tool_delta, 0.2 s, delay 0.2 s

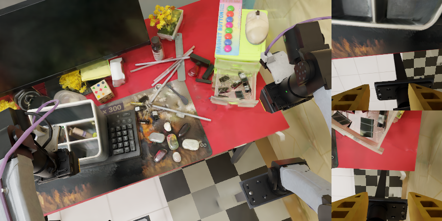R 208 644 266, -8 98 19, 93 1 36, 38. L -335 666 101, 0 100 -1, 97 0 23, 36. Camera 865, -10 93 36, 99 11 0

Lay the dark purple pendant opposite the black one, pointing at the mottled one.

R500497492501505498501 L500500500500500500501
